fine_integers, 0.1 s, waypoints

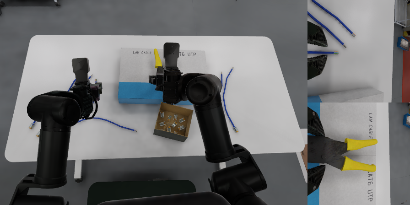R 570 -75 97, 58 1 -81, 0 -100 -1, 57. L 564 210 46, 64 6 -77, 9 -100 0, 18. Camera 131 20 862, 40 -7 -92, -2 -100 6
57012,-7518,9673,-29805,109,-9518,5724,56435,20998,4570,-29194,-1241,-10582,1797

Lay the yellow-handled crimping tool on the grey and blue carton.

57336,-7638,8518,-29928,105,-9499,1788,56383,20693,4575,-29259,-1231,-10620,1714
